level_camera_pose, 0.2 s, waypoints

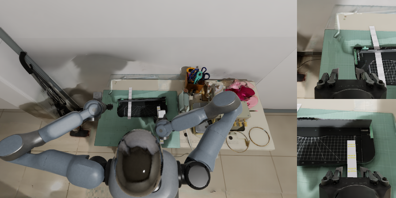R 54 1134 418, -4 84 54, 100 1 5, 43. L -298 1025 459, 1 89 45, 100 0 -2, 43. Camera 1157, -2 89 45, 100 2 0
R514784354496584554600501505043 L426756365501589545600500498043

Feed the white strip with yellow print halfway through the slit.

R514784354497584553600500506000
